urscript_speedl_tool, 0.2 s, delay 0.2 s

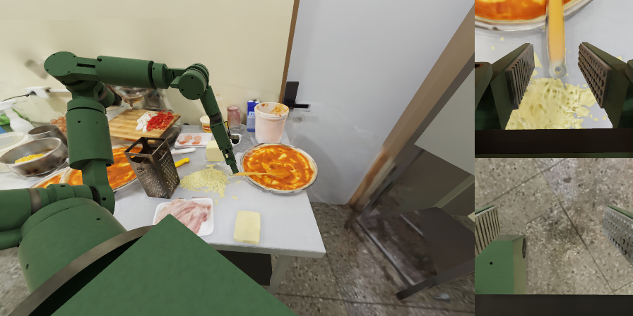R 540 589 -45, 18 95 24, 83 -1 -56, 85. L -16 421 486, 26 97 4, 15 0 -99, 41. Base. Head 35 38. Camera 504, 0 62 79, 100 1 0

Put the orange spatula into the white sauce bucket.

speedl(in_tool([0.000, 0.000, 0.000, 0.00, 0.00, 0.00]), a=5) # right
rq_move(0) # right
speedl(in_tool([0.001, 0.001, 0.053, 0.00, 0.00, 0.00]), a=5) # left
rq_move(127) # left
set_base([0.000, 0.000, 0.00])
set_head([0.00, 0.00])
